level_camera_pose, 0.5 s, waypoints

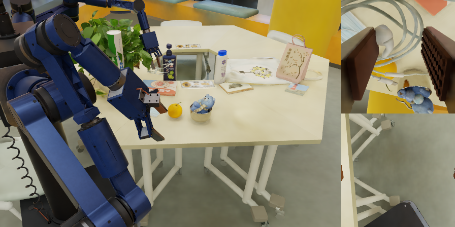R -22 420 551, 50 83 27, -8 35 -93, 75. L -81 630 1365, 27 89 -38, 83 -1 56, 32. Camera 802, 0 57 82, 100 0 0
R494605388550583527492535407075 L480658591527589462583499556032

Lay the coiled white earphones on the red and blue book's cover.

L476682602527589462583499556021
